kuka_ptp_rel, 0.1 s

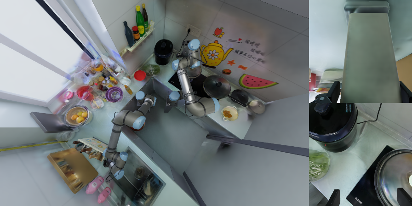R joints -72 -53 -111 -79 84 14, 368 -263 420, 48 2 -88, 3 -100 -1, 87. L joints -110 -46 70 -109 214 -86, -669 544 162, 30 76 -57, -93 37 0, 87. Camera -372 -5 1201, 27 3 -96, 2 -100 -3

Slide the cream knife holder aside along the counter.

L: PTP_REL {A1 -0.06, A2 -0.01, A3 0.04, A4 -0.12, A5 0.00, A6 -0.12}
